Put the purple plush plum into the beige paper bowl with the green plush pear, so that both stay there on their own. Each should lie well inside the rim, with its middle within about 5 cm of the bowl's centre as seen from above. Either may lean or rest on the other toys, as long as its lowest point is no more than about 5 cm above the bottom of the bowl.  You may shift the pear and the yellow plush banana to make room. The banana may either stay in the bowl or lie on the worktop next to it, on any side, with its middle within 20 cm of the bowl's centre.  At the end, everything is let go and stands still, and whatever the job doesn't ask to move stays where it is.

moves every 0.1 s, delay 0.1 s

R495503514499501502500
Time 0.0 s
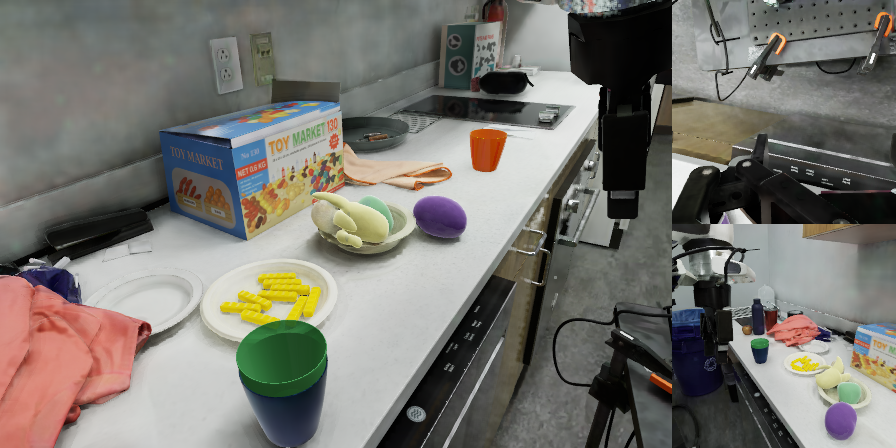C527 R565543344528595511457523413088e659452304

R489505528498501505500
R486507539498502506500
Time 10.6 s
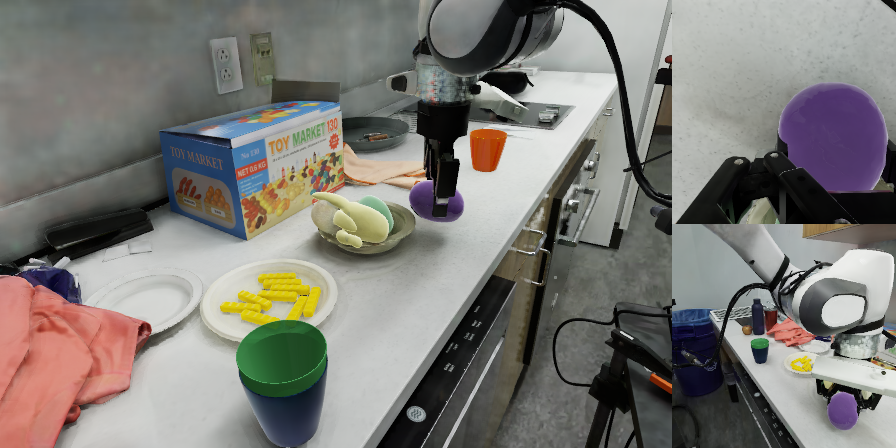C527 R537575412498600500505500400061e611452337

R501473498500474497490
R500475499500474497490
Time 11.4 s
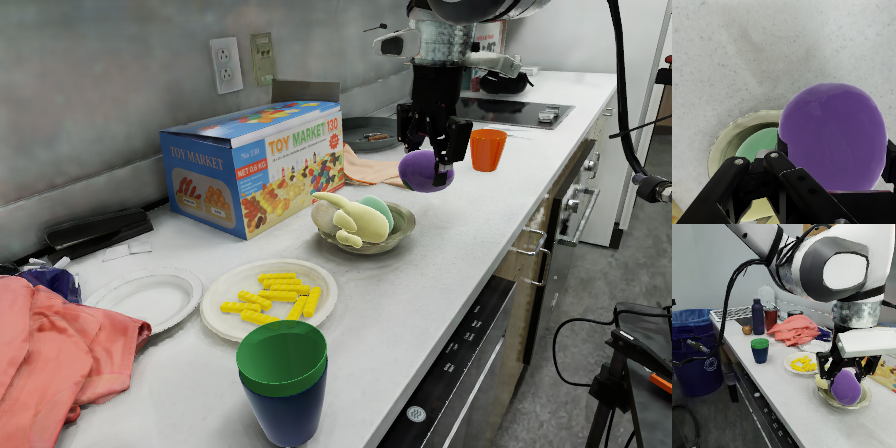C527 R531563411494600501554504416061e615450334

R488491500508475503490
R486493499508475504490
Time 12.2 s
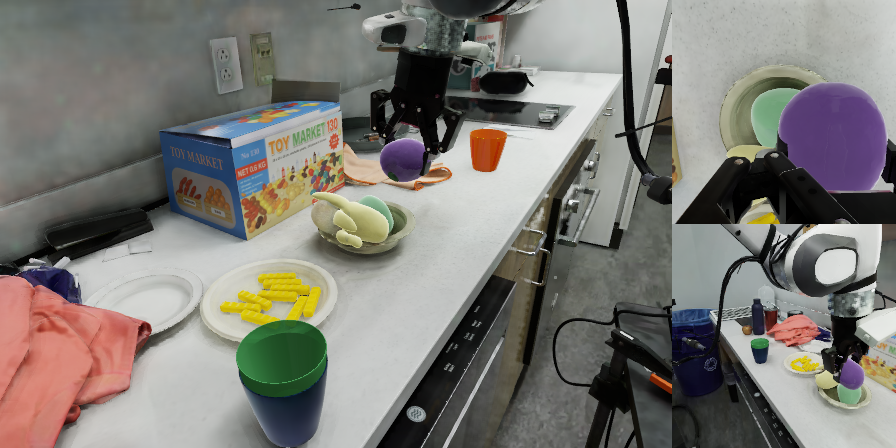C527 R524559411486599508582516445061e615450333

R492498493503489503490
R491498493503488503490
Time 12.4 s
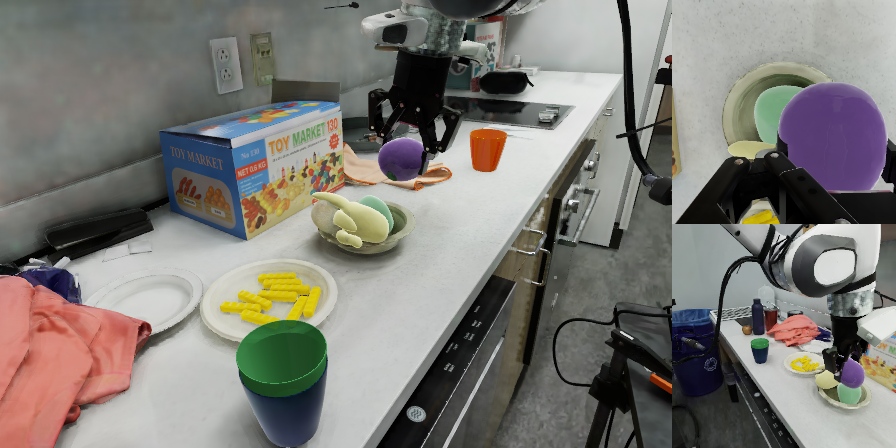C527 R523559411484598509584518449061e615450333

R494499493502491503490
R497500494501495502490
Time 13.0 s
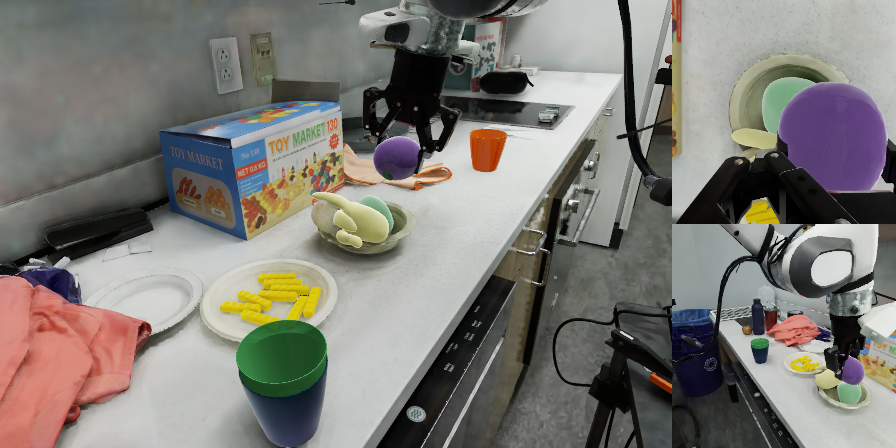C527 R521558411482598509588520456061e615449332

R500501495
R500501497
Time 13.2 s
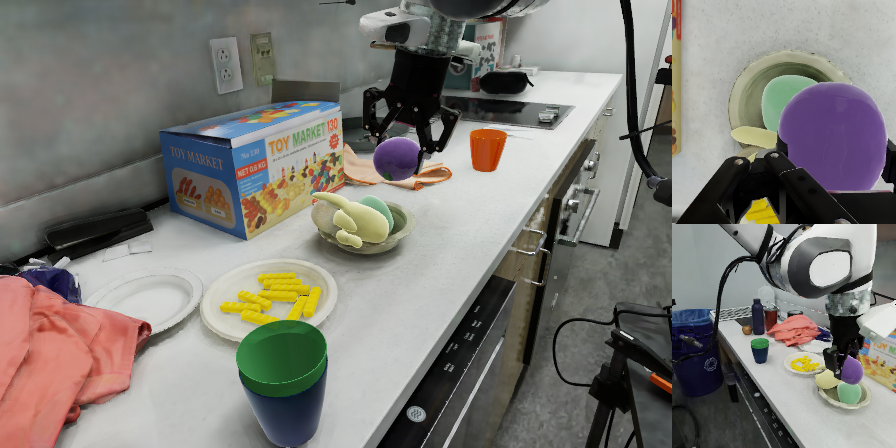C527 R521558410482598509588520456061e616449332

R501500499
hold
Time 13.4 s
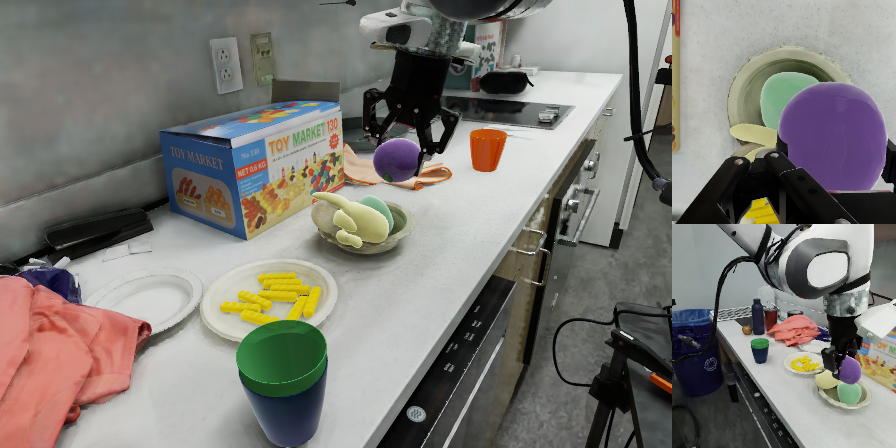C527 R521558409482598509588521456061e616449332

hold
hold
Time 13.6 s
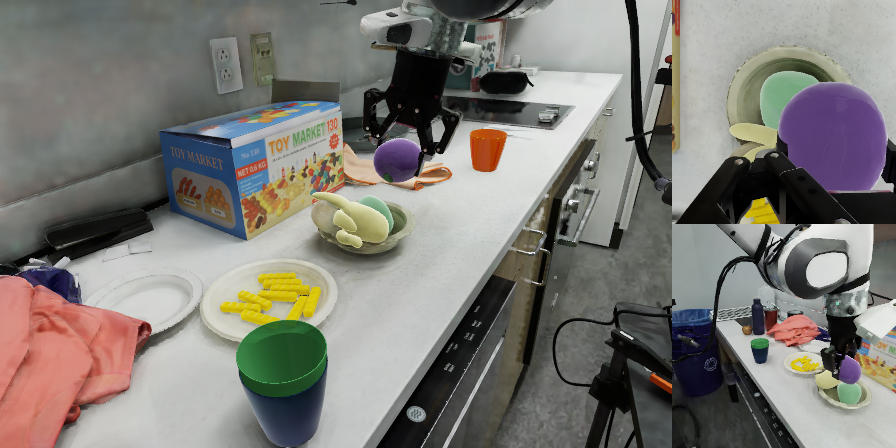C527 R521558409481598509587521456061e616449332

hold
hold
hold
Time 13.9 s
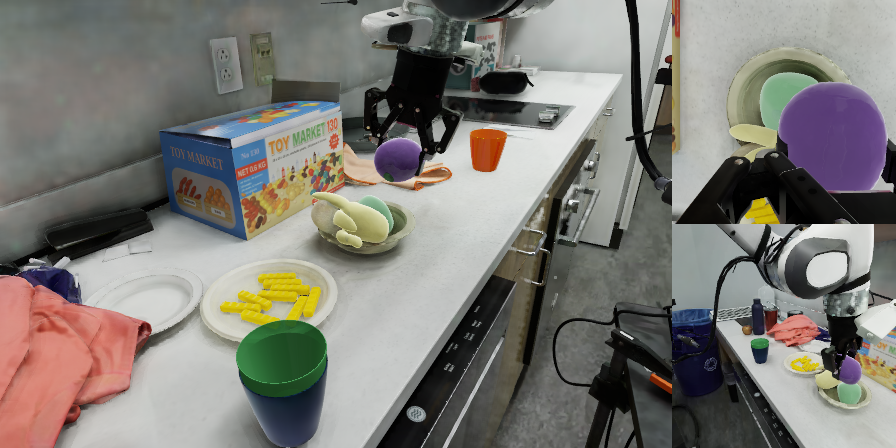C527 R521558410481598509587521456061e616449332

hold
R499515499500502500490
R499528499500503500490
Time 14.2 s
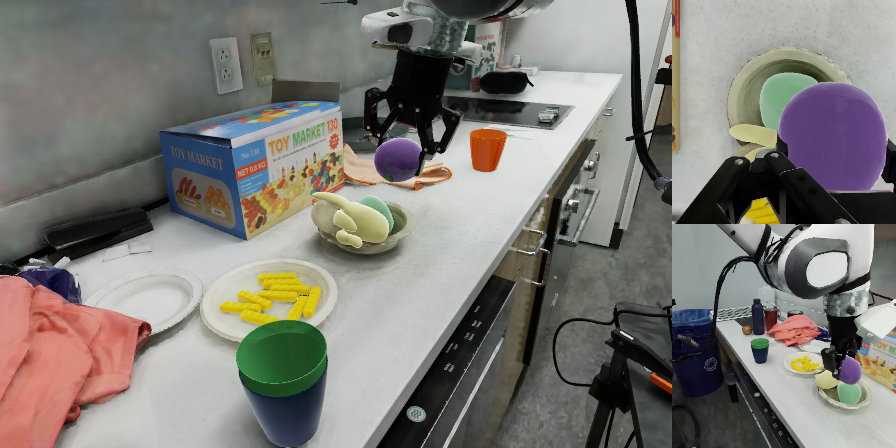C527 R521558409481598509587521456061e616449332

R499537499500505500490
R499532500500505499490
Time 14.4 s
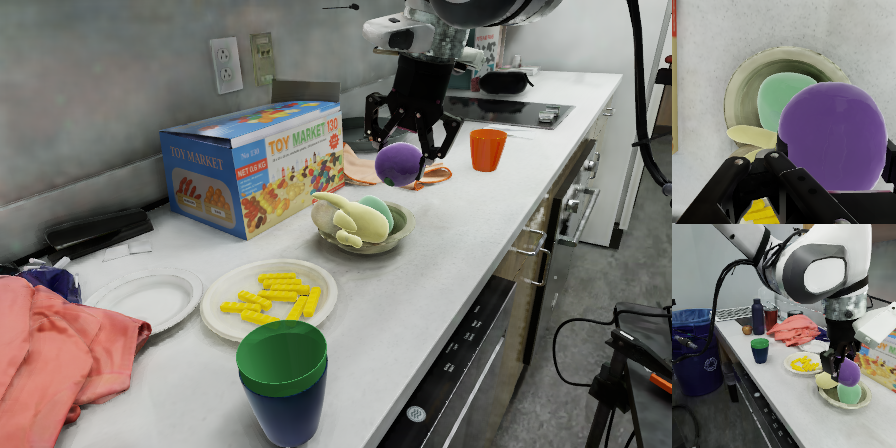C527 R522562409481598510587521455061e615450332

R496529501499505499490
R494525502500505499490
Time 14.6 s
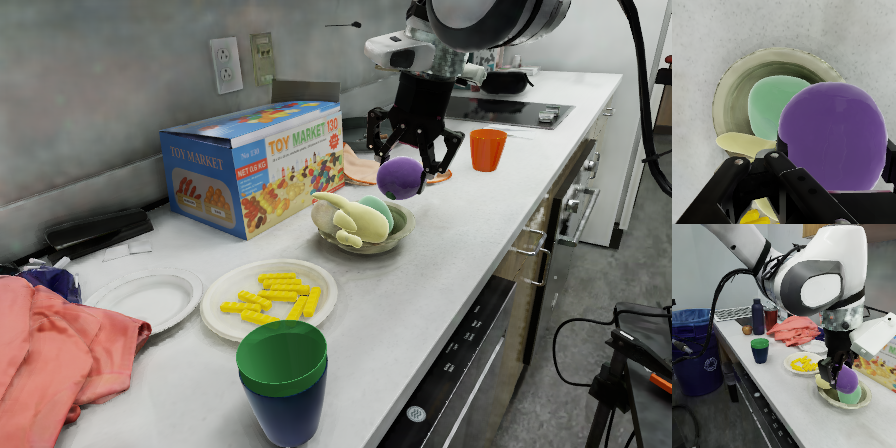C527 R522567409482598510587521454061e614450333

R492523502500505500490
R493522502500504500490
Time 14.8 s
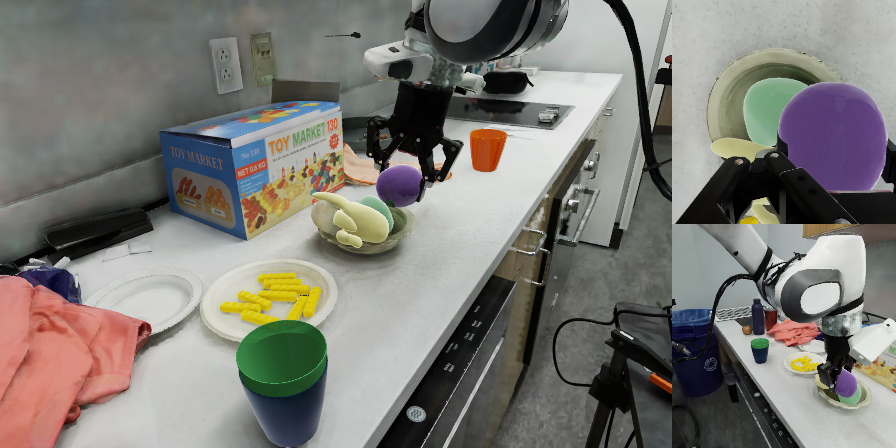C527 R522570409482598510586521453061e612451334

R494517501499504500490
R493515502499504500490
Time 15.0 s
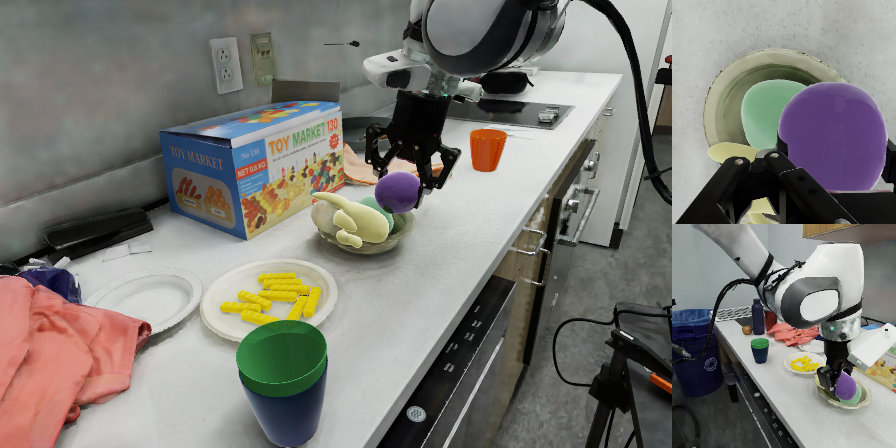C527 R521572409482598510586521453061e611451335

R492513502500503500490
R491512502
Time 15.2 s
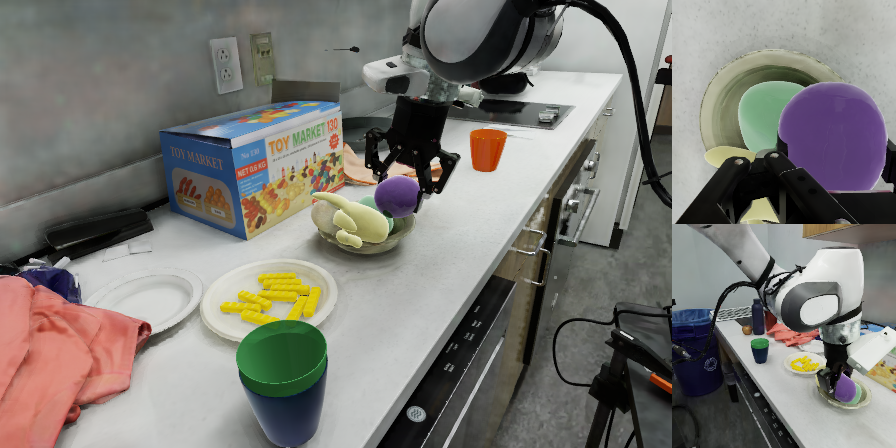C527 R521573409481598510585521452061e610452335

R490513501
R489514501
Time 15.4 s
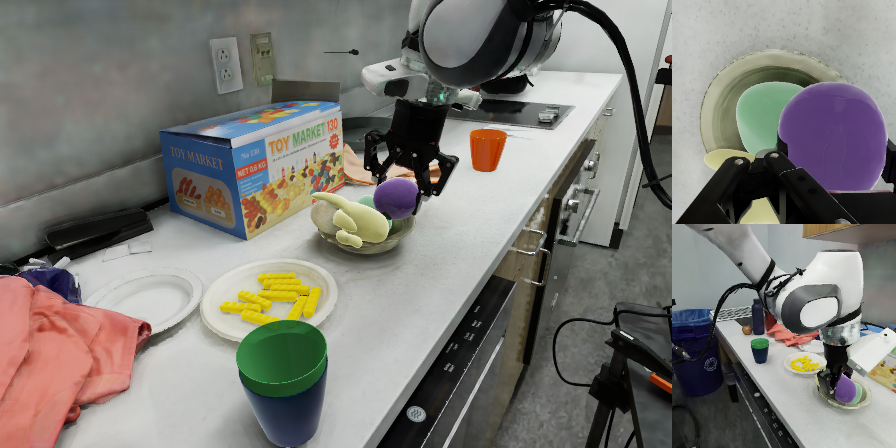C527 R521574409481598510585521453061e609452336

R490512501
R491510502499503499490
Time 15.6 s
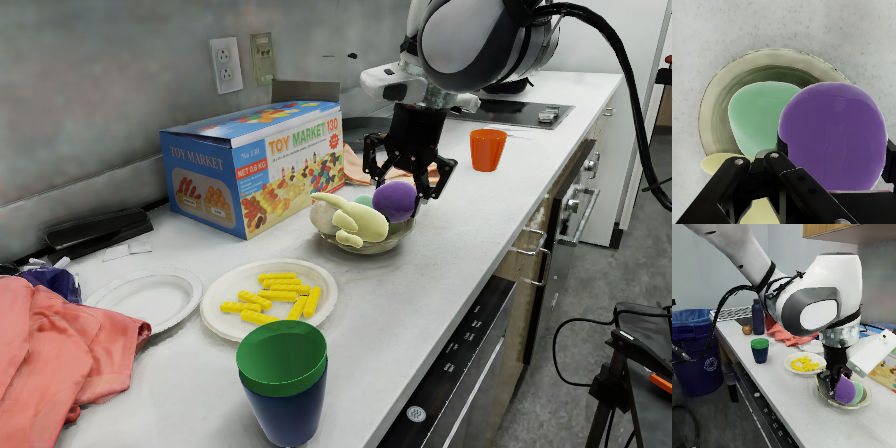C527 R520576409481598511585521453061e608452336

R492507502499503499490
R492505502
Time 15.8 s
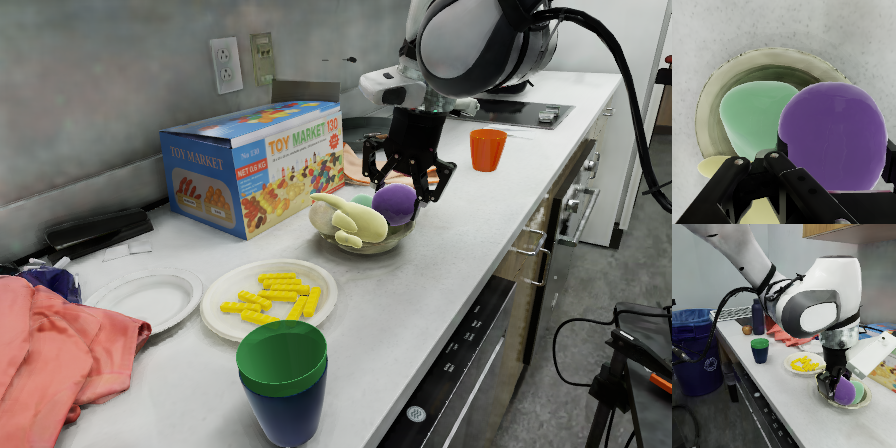C527 R520576409482598510585521452061e608452336

R492504503
R492504503
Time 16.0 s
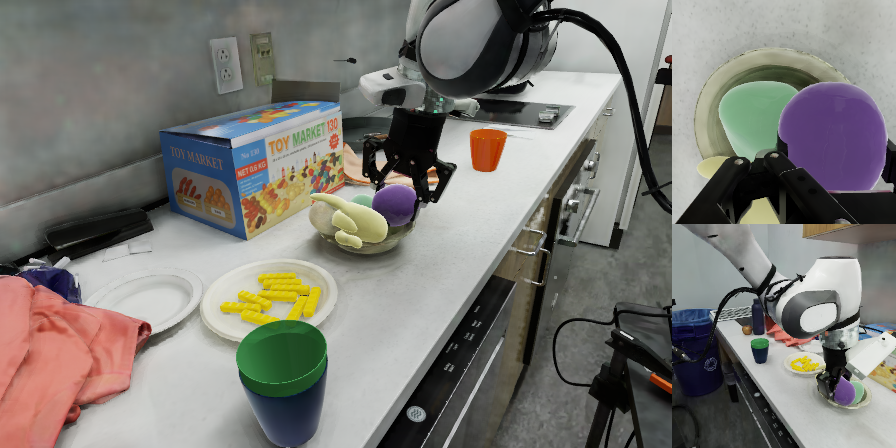C527 R520576409482598510585521452061e608453337

R493504502
R495504502
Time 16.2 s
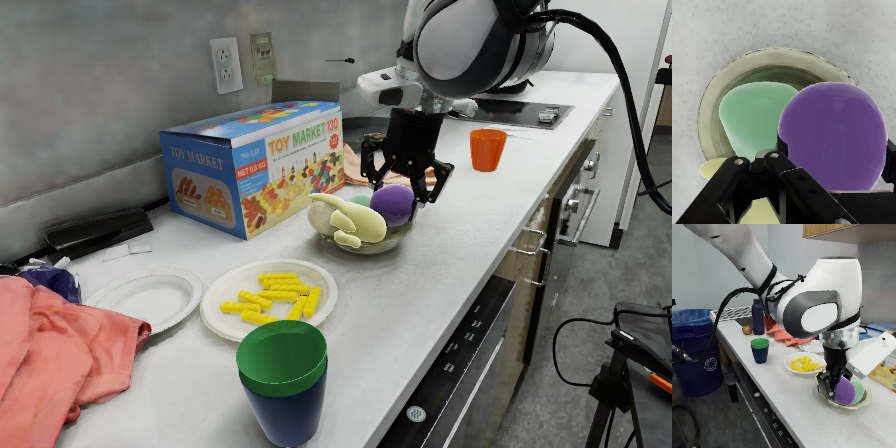C527 R519577409482598510584521451061e607453337

R498502501
hold
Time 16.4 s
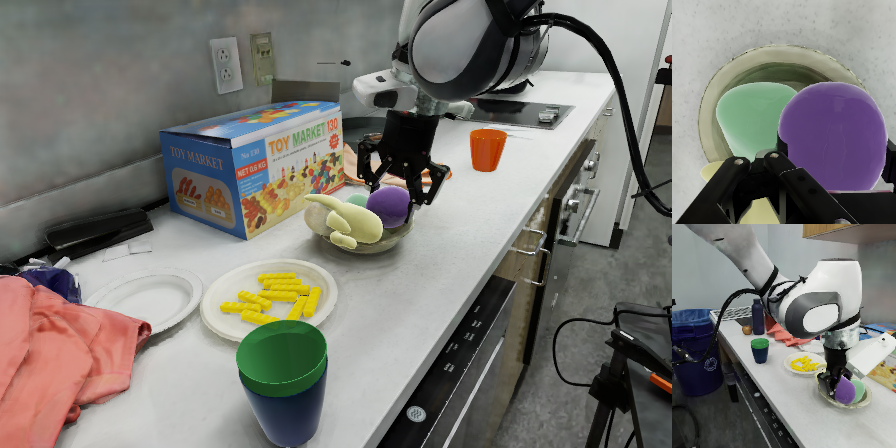C527 R518578409482598510584521450061e606453338

R502499501
R503498500
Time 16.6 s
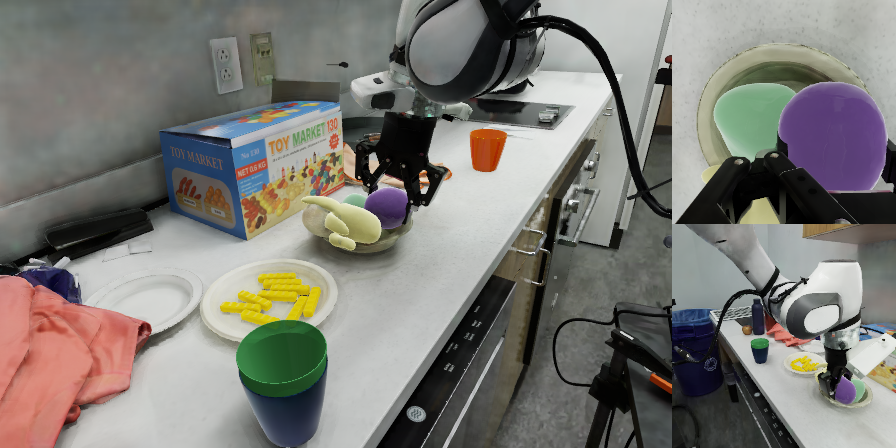C527 R517578409482598510584521450061e605454338

R504499500
R504499500
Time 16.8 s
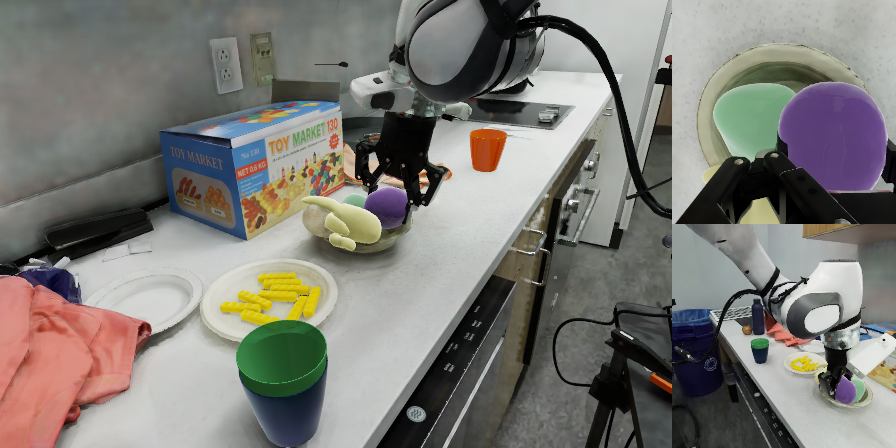C527 R517578409482598510584521450061e605454338

R503499500
R502498500
